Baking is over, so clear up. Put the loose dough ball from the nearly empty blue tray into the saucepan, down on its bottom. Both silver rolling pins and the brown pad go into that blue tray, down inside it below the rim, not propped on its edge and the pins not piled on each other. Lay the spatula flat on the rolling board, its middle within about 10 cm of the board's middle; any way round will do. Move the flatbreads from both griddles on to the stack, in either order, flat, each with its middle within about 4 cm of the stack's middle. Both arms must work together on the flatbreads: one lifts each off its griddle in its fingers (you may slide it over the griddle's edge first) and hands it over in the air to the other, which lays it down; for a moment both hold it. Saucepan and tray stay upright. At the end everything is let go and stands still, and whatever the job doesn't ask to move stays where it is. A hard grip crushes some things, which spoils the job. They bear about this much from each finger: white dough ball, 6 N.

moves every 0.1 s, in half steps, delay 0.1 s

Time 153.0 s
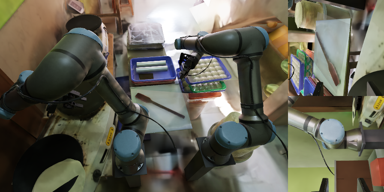C552 R560686432444500417500600500040 L413697385582556512446582482060

L464506453496484509500
L485500479499492504500
L497498495
hold
hold
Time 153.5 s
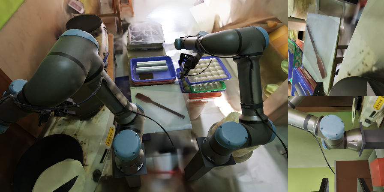C552 R560686431444500417500600500040 L406698377577561519444579474060

hold
L495500493498498502500
L480504474497492506500
L459512442494482511500
L443518407491470517500
L433522376486460520500
L430524347484452524500
L432524323479446525500
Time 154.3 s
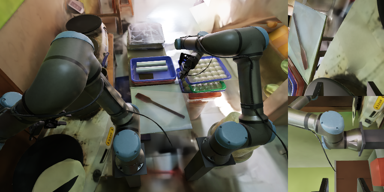C552 R560686431444500417500600500040 L393702355563572531443569454060

L442524301477440526500
L456522287473436526500
L476520278471434523500
L499516276468432521500
L520512282468434519500
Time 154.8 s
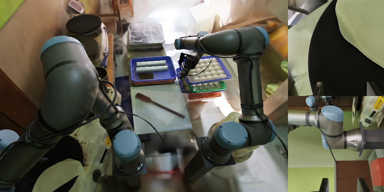C552 R560686431444500417500600500040 L384706312532587537461548421060

L538508296469436515500
L551504318471442513500
L558502344474446510500
L557500374479456506500
L549498407483466503500
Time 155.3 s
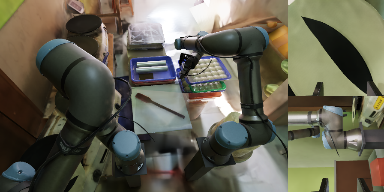C552 R560686431444500417500600500040 L395708267506597524503523403060

L532498445489480502500
L516500476496492501500
L503502494
L500502500
hold
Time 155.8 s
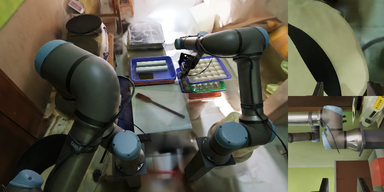C552 R560686431444500417500600500040 L399708260503598520511519402060

hold
hold
L504510499500500500510
L507522497500500500510
L507520497500500500509
L509522497
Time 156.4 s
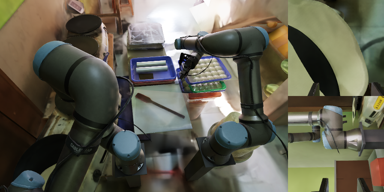C552 R560686431444500417500600500040 L399710260503598520511519402070

L509524497
L509522497
L509522497
L509526497
L508522499
